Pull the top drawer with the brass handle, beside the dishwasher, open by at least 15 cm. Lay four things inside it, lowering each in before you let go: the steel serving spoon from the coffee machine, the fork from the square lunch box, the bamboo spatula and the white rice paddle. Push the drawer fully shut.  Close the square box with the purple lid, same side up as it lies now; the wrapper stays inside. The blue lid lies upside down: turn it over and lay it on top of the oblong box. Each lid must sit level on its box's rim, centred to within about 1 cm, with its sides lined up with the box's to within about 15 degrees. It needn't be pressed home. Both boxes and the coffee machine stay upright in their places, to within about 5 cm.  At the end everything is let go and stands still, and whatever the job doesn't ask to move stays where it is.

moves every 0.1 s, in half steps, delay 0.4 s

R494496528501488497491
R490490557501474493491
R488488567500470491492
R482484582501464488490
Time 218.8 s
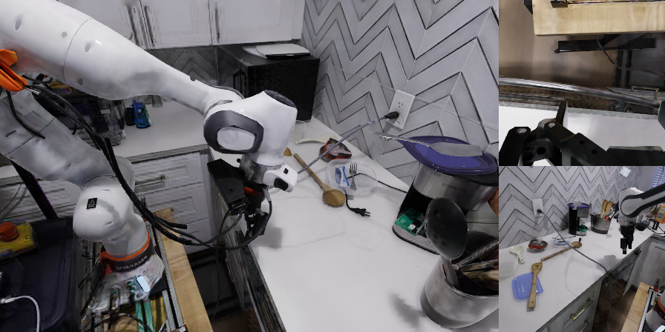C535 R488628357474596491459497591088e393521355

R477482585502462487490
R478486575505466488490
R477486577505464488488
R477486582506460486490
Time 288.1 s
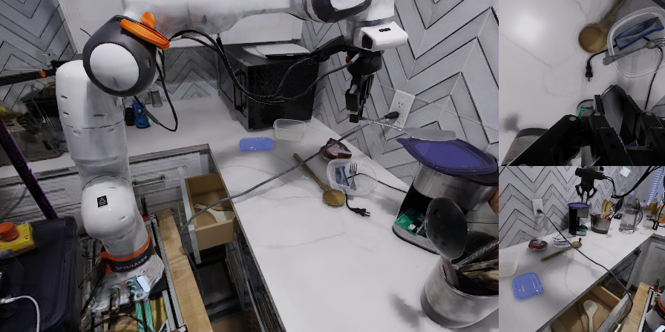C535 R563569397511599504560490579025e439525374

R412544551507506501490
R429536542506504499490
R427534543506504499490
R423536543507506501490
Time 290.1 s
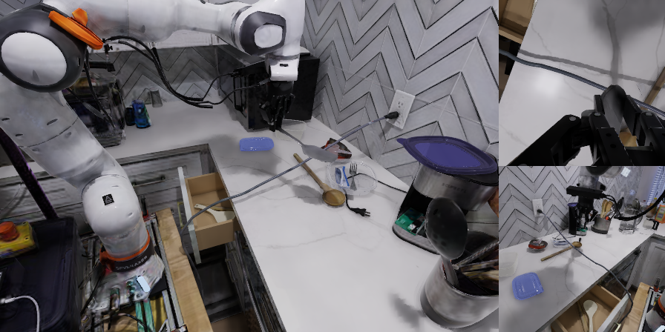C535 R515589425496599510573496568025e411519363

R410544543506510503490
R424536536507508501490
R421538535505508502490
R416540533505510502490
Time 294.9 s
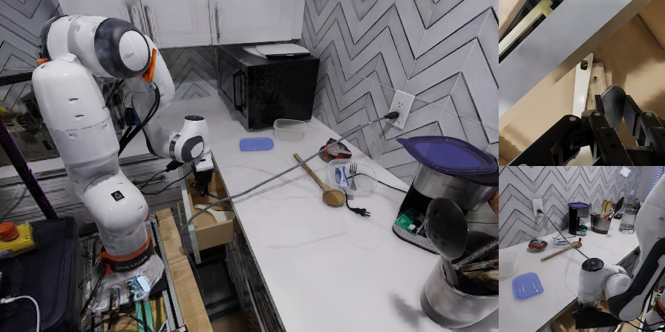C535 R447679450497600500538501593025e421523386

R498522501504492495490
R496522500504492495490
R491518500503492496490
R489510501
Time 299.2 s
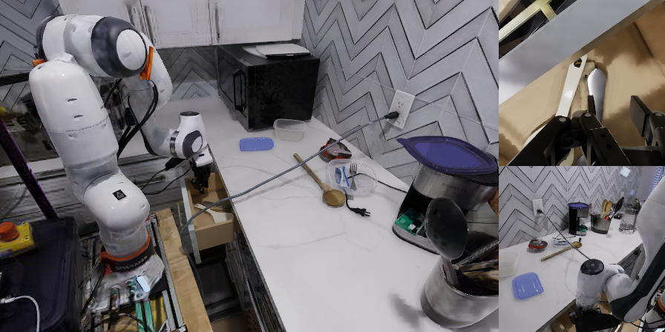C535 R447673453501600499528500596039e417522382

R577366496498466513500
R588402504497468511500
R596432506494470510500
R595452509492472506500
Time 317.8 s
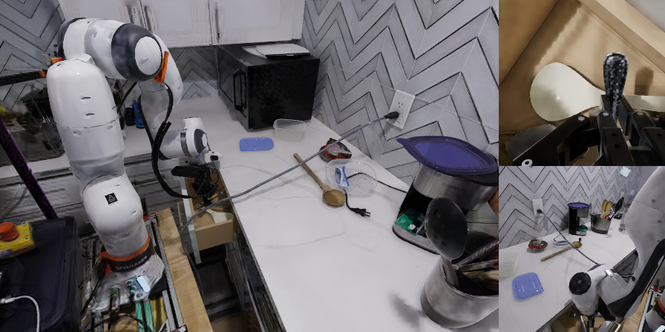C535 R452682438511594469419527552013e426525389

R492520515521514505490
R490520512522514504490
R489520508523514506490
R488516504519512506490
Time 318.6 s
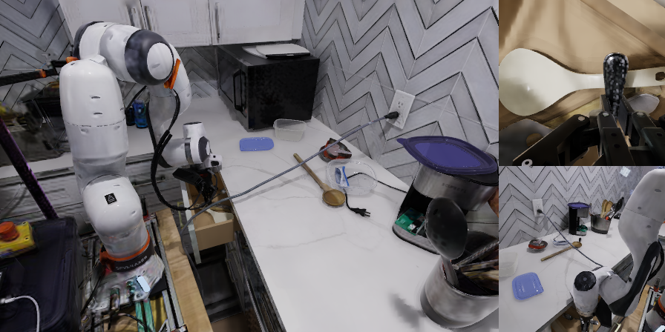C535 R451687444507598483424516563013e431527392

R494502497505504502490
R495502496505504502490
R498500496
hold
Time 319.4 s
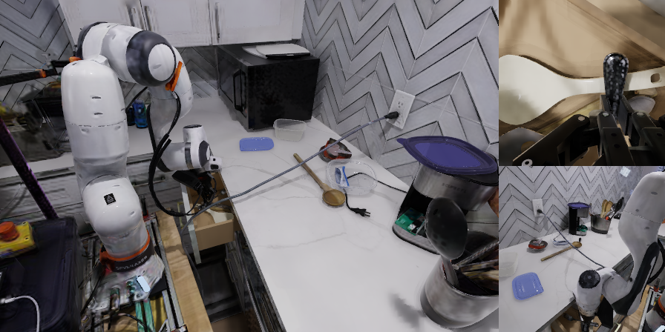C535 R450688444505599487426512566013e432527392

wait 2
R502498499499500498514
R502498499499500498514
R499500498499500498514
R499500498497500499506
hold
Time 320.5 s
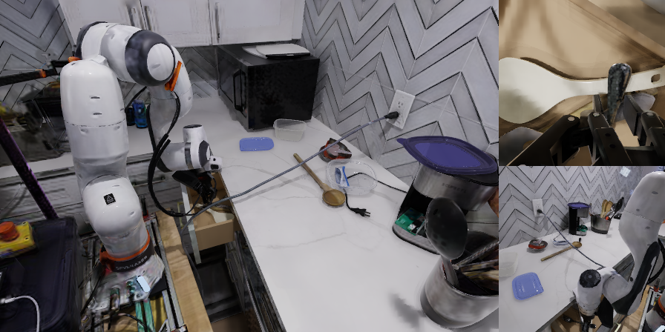C535 R450688444506599488426512566027e431527391

hold
hold
R514482509501500484500
R524464517501498468500
R532446522500498453500
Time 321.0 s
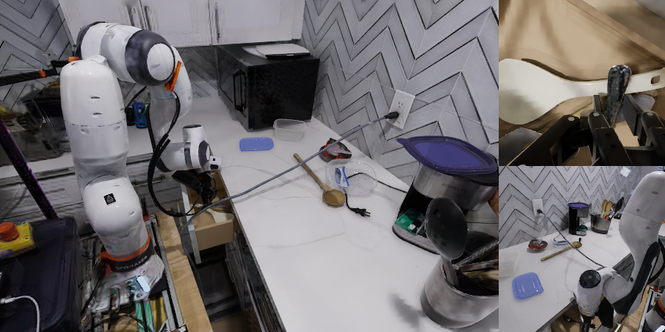C535 R450688444506599487426513566027e431527391

R534434525499498446500
R531420520496498446494
R527412513494496446495
R517394493489494449485
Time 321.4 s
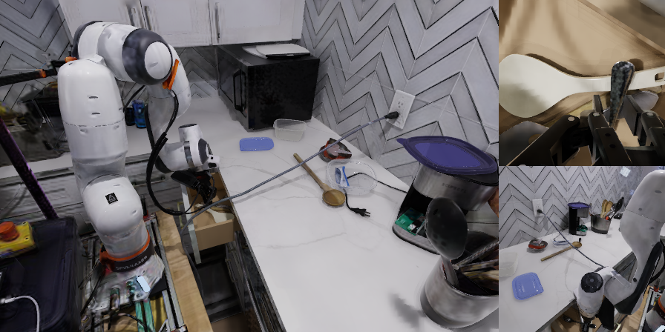C535 R452686444514598486427520566027e429526391

R506380477485492449489
R478372462480488461482
R452372451478488471491
R424406454479490495492
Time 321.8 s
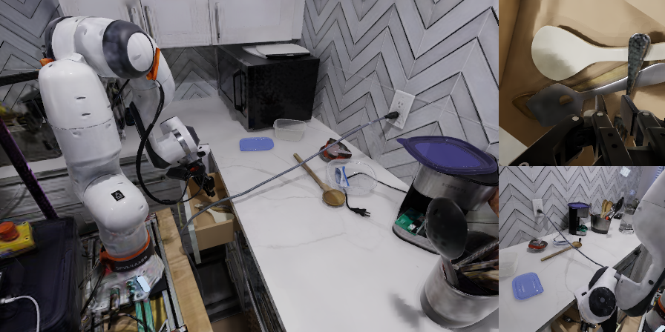C535 R456674446544588483436544563019e418523385

R411438463482490514500
R405466471485492528500
R432486479489494526500
R431496484491494530500
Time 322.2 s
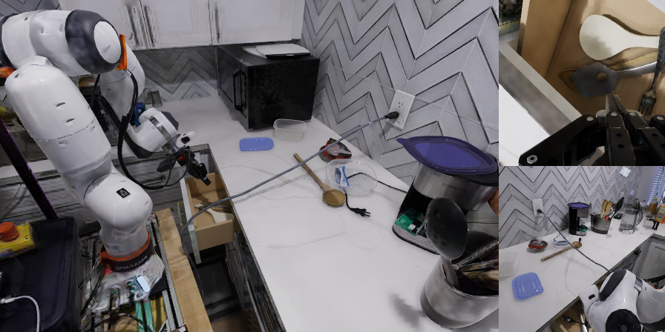C535 R453658443559577478444560557001e407520376

R423500486488494533500
R408500488487494541500
R398498490487494541500
R396494496488494542500
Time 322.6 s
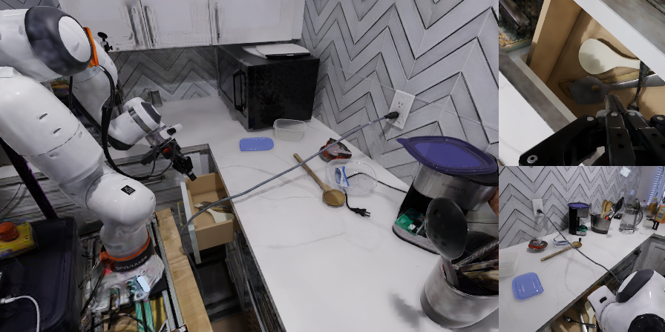C535 R441650440554580475438558553001e399520365

R395492499490494541500
R425492503493494533500
R443522503489496517500
R455552501482496505500
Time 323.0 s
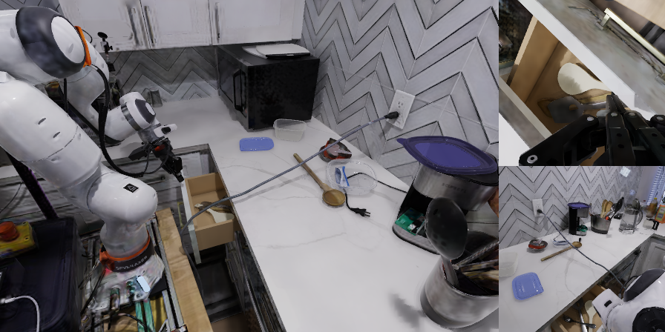C535 R428650438541587471429550550001e398520361

R457566500480496501500
R471586504478498489500
R487598509478498480500
R496596514480500479500
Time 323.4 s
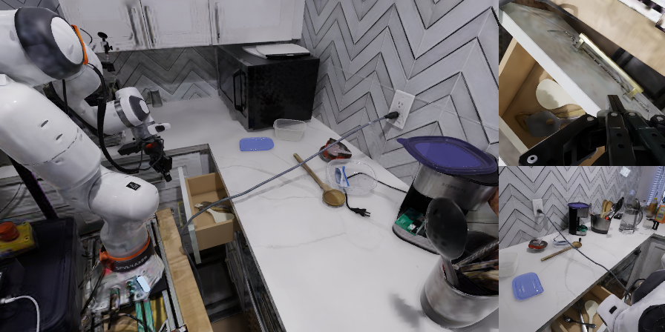C535 R418650437532590469424544548001e399520360

R508598516483502475500
R520596521485502472500
R527574526492502477500
R527556529498502483500
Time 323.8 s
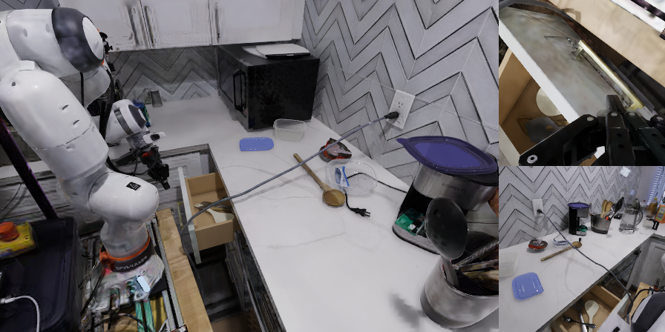C535 R416659435542583464428554542001e402520373

R526536527502502490500
R529522525503502492500
R535516524503500494500
R540516524505498493500
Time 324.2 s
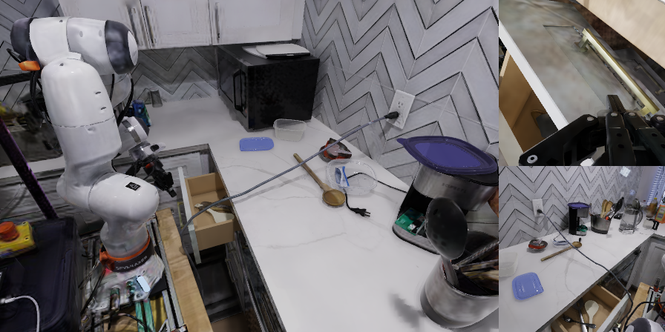C535 R421670437556573461438568540001e409524393

R557518531509496486500
R573520536511496483500
R587520540514496479500
R593520544515496476500
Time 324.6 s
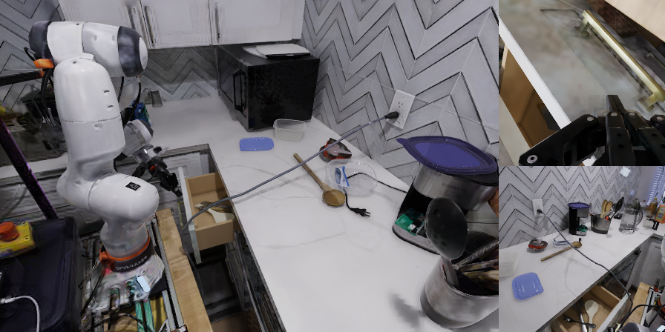C535 R426671440561571464443570542001e411526398

R577518539512496480500
R578520540511496478500
R579520542513496477500
R567520537510496481500
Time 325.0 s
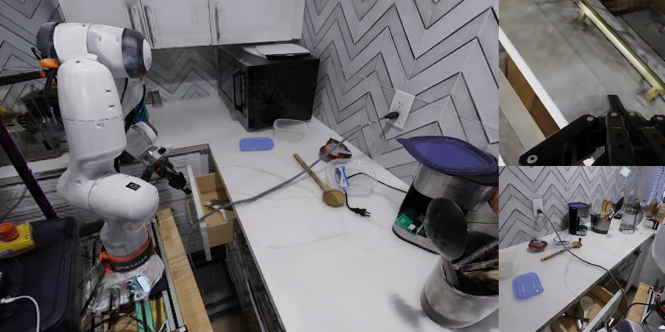C535 R435671444569567471449573547001e413527400

R571522537511496478500
R569522536509498479500
R557522531507498483500
R552524527504498486500
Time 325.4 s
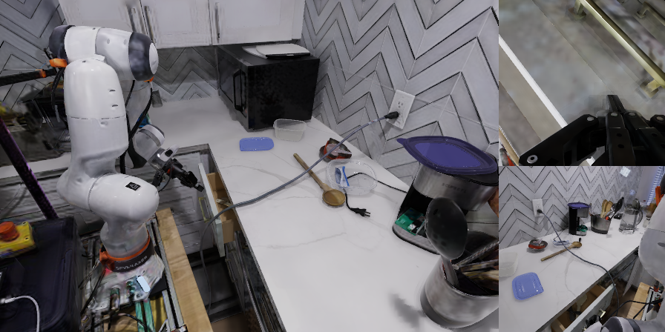C535 R449672450579558479459574553001e416530404

R546524523501498488500
R534524518498500492500
R531524515497500495500
R527526513498500496500
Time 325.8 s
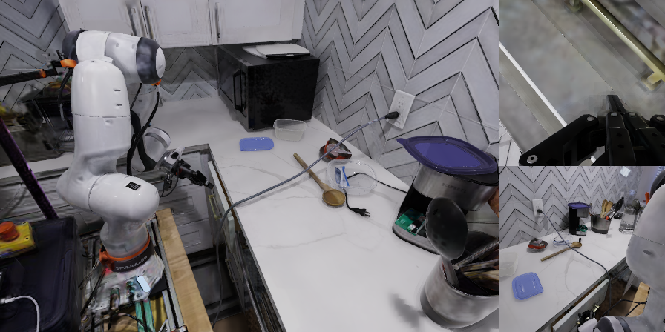C535 R457671453584551483466574557001e418532408

R526526511498500496500
R522524507
R520524508
R521526505494500501500
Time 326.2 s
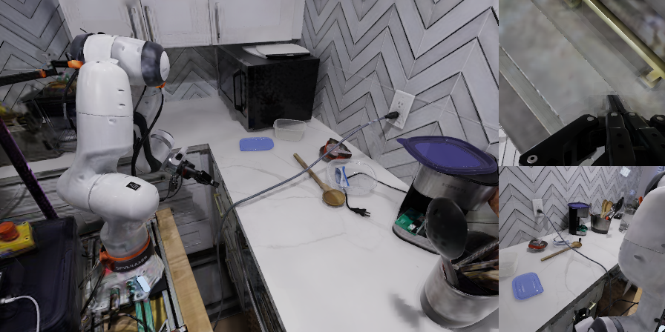C535 R462672456587547485470575559001e419534411

R516526505494500501500
R519526506494498501500
R521526505494500501500
R518526504494500501500
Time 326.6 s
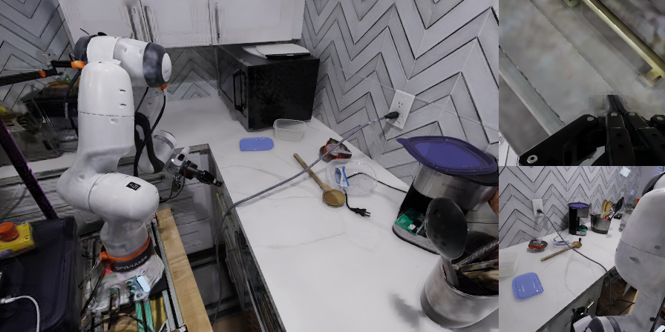C535 R465672457588545485472575561001e420535412

R514526502494500501500
R514526502494500501500
R513526502494500501500
R513526502493500504500
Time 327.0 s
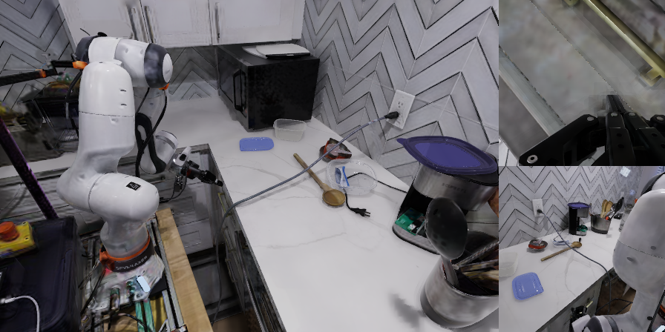C535 R467672457589544486473575561001e420536413

R513526502493500504500
R514522502493500504500
R513518500495500503500
R513510500
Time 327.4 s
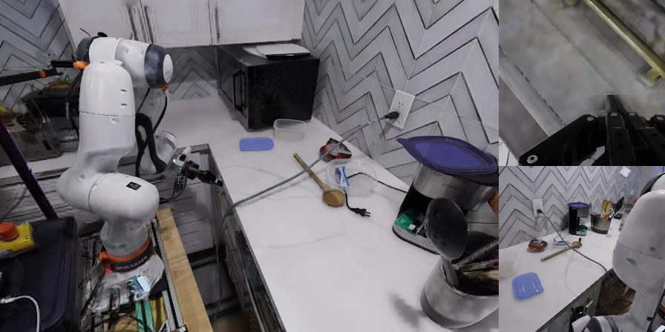C535 R467672457589543486473575561001e421537414

R500500500500500500500
hold
hold
hold
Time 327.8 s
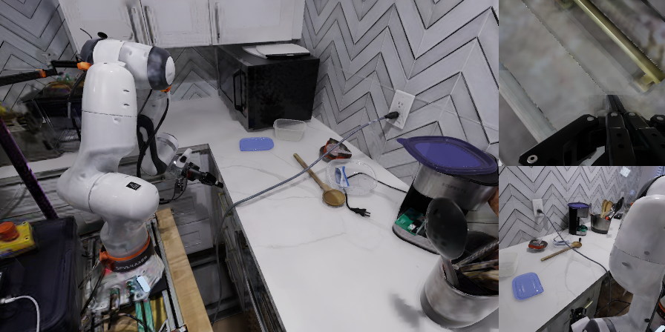C535 R467674458589544486473575560001e421538415

R475486495
R447472489501500502500
R434464487
R422428485505500513500
R422392480508500523500
R432358477508500532500
R441338474512498539500
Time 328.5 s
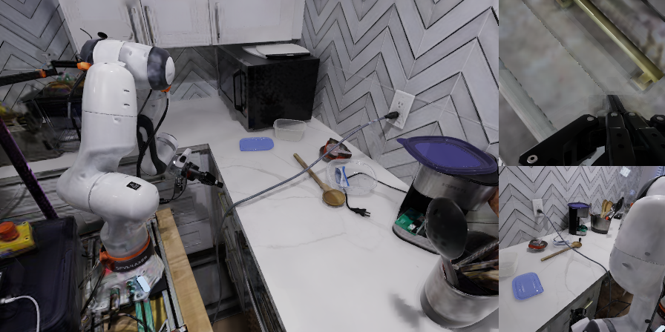C535 R466674458589543486473575560001e420537414

R463338486513490545514
R482348496512484548506
R506384511510476545514
R522420525508470541506
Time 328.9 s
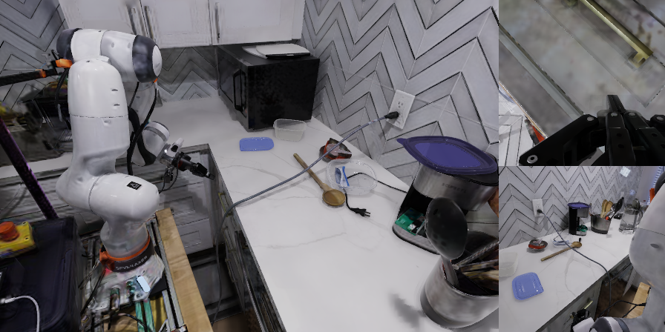C535 R456659461583553486466570563001e414528399

R518458522504472534508
R521484532502472533512
R521494543501470531512
R520496546501472529512
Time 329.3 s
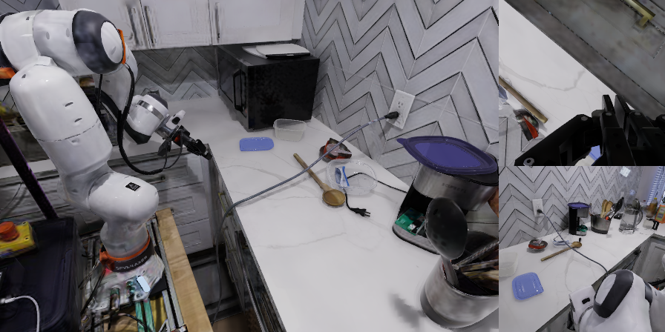C535 R457639465573568494451559564013e408520376

R526492559501470529518
R529492568502468530512
R525494568501470529510
R530494575501470529512
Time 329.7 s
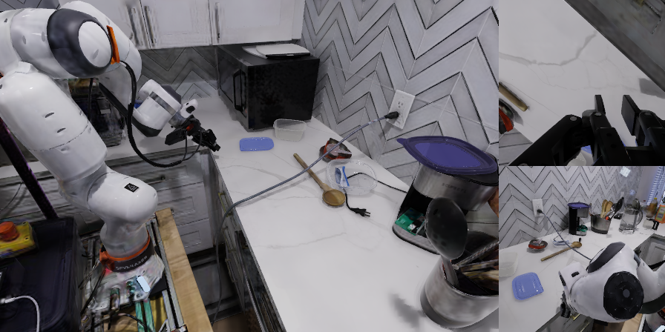C535 R465634472562578505433549556030e408519369

R531494581502468530512
R525496573504470525509
R529494577504470525510
R529494582505468527510
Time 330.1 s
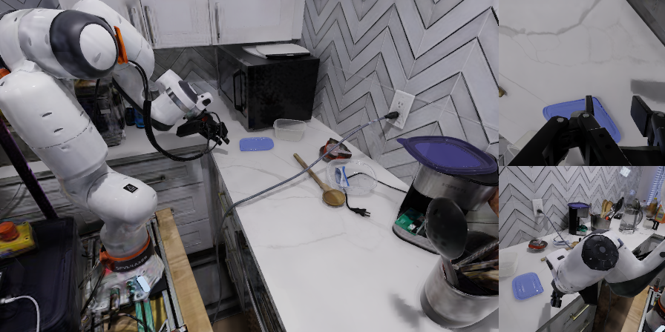C535 R471632479552584512423541548044e411519371

R517496570505474522508
R522496576507472521509
R523496583507470521509
R512498570505474518507
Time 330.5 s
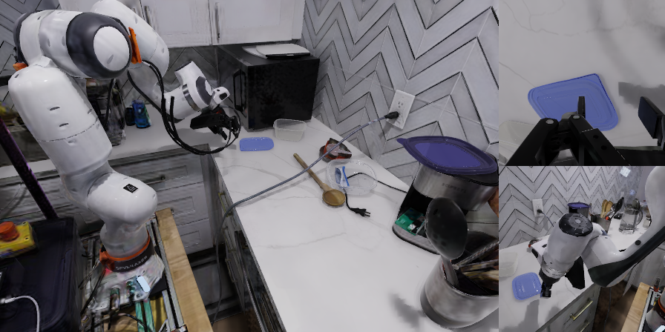C535 R479630487540590518413531537060e416520376

R520500577505474518507
R525506582506472520508
R525506577504474520506
R534512582503474519505
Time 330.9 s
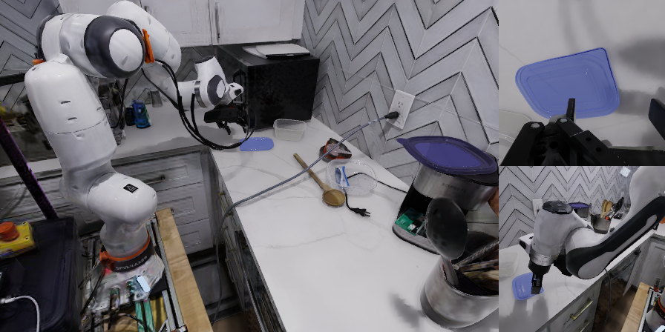C535 R485629495528593523406521526073e420522383

R537520584503474519505
R537524587503474519500
R524520576504478516500
R517522570503482514500
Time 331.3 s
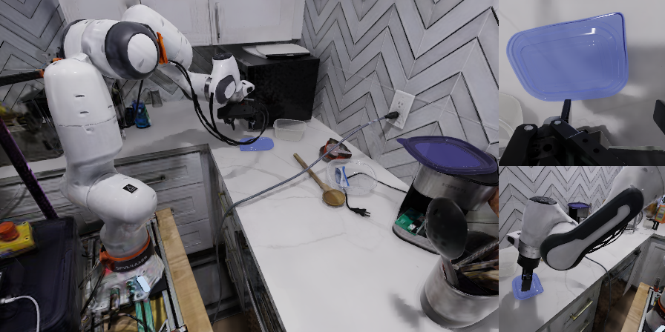C535 R492629505516595527402513514082e426526392

R507520564505484513500
R502516560505486513500
R499514555507486512500
R496510548507488512500
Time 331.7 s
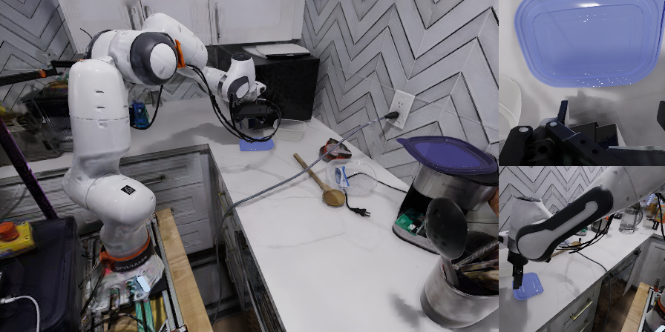C535 R500633513509596528400508504086e432532401

R493506542506490511500
R488504538506492511500
R487502536506492511500
R485502535506492511500
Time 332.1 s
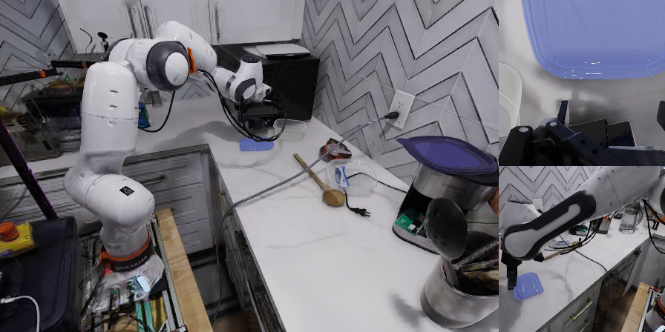C535 R503636518505596528400505499086e436536406

R486502534507492510500
R482500530507494510500
R479498525507496510500
R475494522505496509500
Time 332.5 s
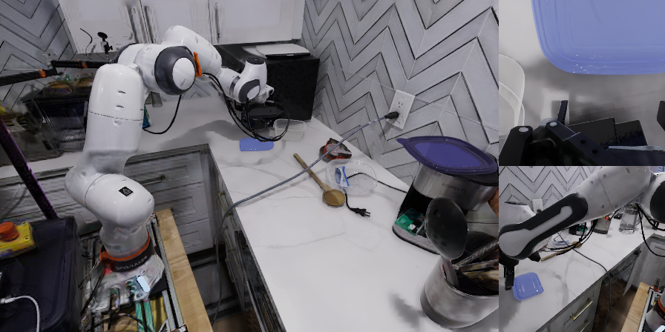C535 R506638520503596528400504496086e439539409

R474492518505496509500
R474492518506496508500
R473492517506496508500
R478494514505498506500
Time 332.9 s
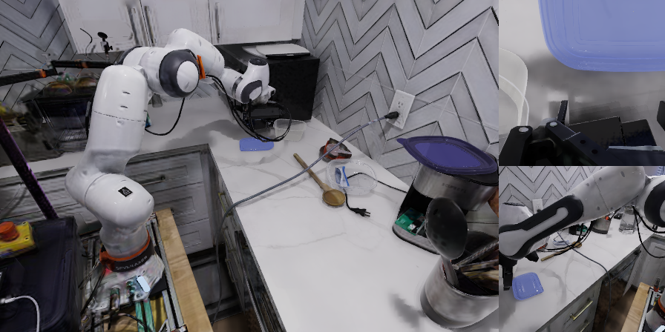C535 R507639522502596528400503495086e440541410

R486496507
R492498502
hold
hold
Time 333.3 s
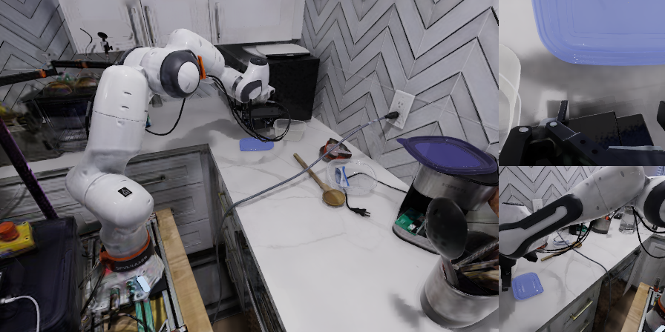C535 R505638524499595530400501493086e440541411

hold
hold
hold
hold
